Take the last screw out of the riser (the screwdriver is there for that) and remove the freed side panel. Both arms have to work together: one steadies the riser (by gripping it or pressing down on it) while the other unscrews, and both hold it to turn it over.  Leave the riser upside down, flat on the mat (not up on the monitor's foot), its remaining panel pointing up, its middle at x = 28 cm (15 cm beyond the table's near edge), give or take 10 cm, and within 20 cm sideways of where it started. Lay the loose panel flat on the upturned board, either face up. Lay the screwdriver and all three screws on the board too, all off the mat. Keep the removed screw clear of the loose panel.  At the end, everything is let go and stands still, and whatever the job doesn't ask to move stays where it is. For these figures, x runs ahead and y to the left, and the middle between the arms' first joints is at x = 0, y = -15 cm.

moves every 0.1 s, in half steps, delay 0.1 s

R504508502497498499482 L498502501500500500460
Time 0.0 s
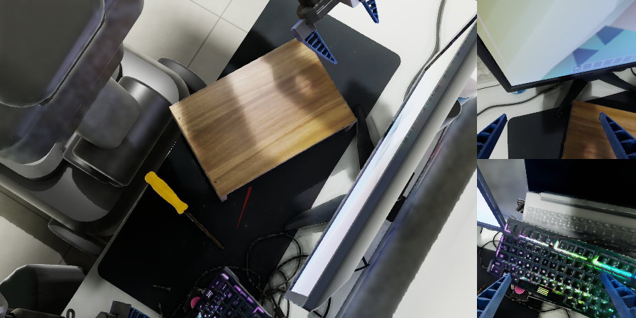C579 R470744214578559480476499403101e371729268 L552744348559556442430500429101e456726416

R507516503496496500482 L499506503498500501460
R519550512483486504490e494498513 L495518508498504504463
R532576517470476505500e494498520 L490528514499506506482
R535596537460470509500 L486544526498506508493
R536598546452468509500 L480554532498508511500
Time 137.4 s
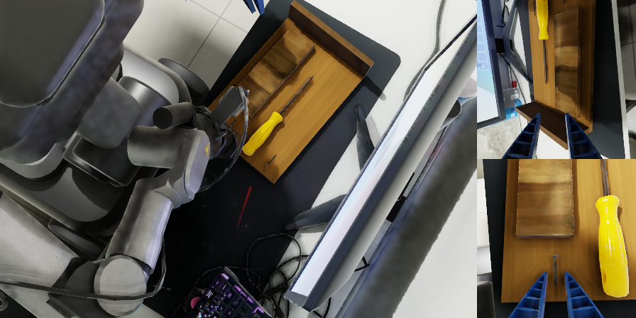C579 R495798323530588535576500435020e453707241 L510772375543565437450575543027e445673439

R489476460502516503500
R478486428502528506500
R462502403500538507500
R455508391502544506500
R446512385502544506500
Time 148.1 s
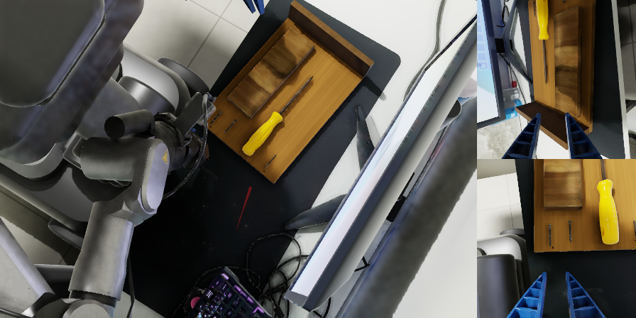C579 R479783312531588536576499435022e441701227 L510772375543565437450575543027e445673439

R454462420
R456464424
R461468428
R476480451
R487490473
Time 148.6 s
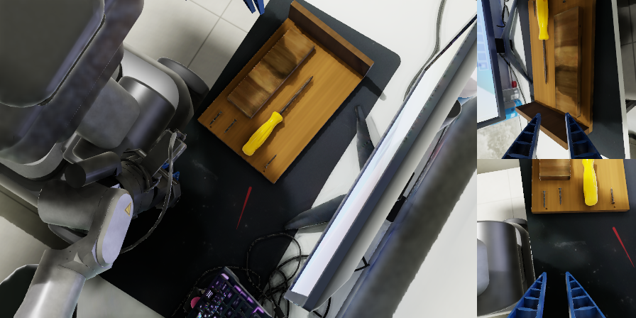C579 R469774294531588535576499435022e427688214 L510772375543565437450575543027e445673439

R494494490
R497498495
hold
hold
hold
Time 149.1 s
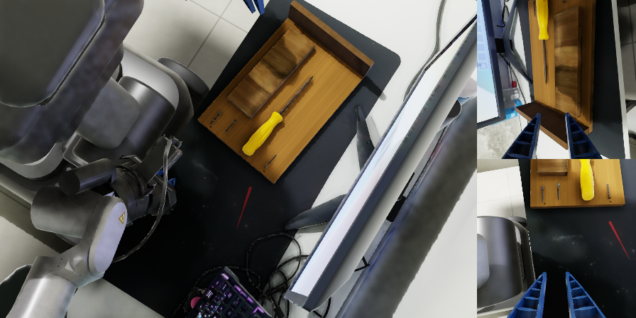C579 R468774293531588536576499435022e425686213 L510772375543565437450575543027e445673439

hold
hold
hold
hold
hold
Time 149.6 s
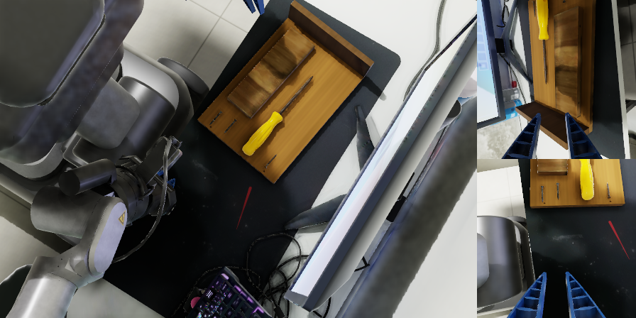C579 R468774293531588535576499435022e425686213 L510772375543565437450575543027e445673439

hold
hold
hold
hold
hold
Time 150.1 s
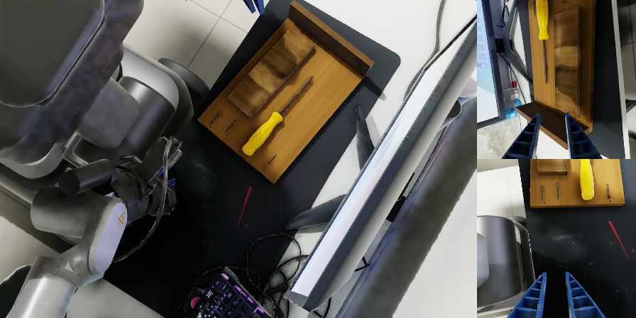C579 R468774293531588535576499435022e425686213 L510772375543565437450575543027e445673439

done
